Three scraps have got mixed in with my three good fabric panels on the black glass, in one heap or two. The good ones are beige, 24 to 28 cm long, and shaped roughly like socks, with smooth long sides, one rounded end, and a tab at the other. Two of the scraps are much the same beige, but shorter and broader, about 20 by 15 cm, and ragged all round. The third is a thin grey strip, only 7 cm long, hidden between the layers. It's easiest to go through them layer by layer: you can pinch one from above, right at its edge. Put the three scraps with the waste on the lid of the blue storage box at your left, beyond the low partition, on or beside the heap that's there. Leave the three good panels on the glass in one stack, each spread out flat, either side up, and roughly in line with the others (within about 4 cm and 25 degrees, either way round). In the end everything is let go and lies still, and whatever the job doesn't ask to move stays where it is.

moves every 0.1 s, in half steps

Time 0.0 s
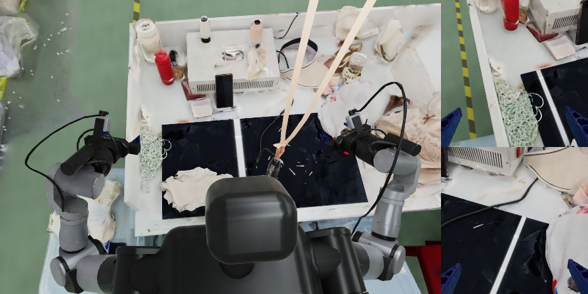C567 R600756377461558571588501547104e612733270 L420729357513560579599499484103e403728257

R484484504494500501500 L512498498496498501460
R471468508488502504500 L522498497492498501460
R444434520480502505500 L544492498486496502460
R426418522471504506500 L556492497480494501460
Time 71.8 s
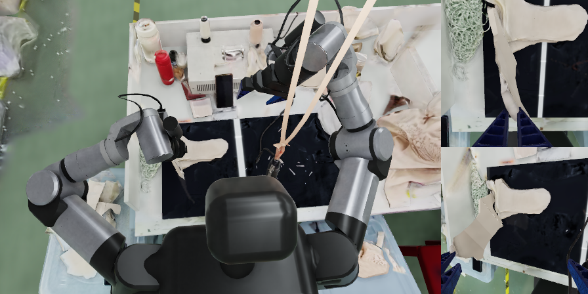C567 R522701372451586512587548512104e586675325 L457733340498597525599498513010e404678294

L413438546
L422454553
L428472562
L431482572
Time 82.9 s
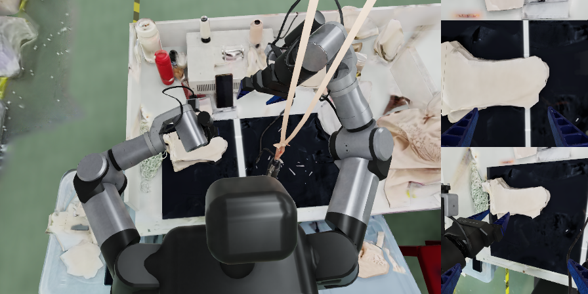C567 R522701372451586512587548512104e586675325 L479754368503591541599492509070e422694308

L438428476500496514500
L455448484499498508500
L471462492501500506500
L489480493
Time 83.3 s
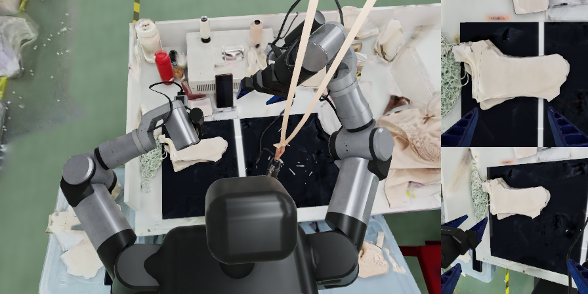C567 R522701372451586512587548512104e586675325 L470745365496591541599499511070e418688306

L500490498
L504496499
L504498499
L504498499
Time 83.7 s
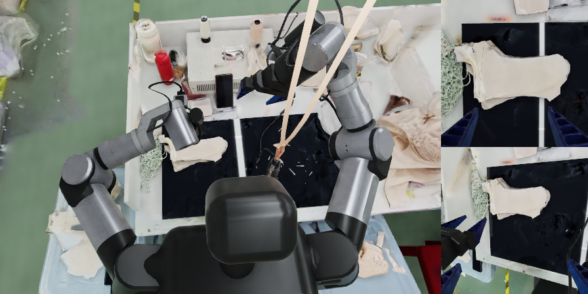C567 R522701372451586512587548512104e586675325 L470745365496591541599500511070e418688306

L504498499
L504498499
L502498502
hold
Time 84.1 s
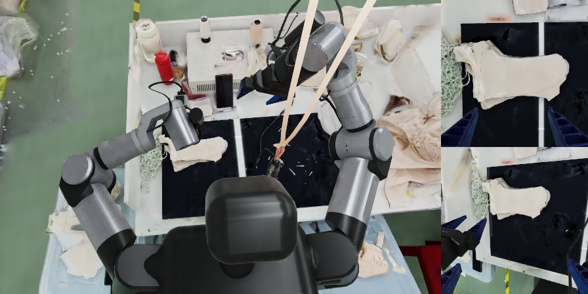C567 R522701372451586512587548512104e586675325 L470745365496591541599499511070e418688306

hold
hold
hold
hold
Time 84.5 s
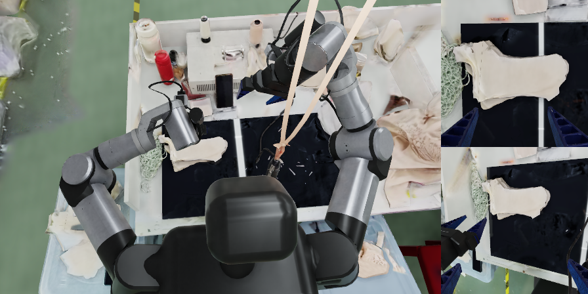C567 R522701372451586512587548512104e586675325 L470745365496591541599499511070e418688306

done
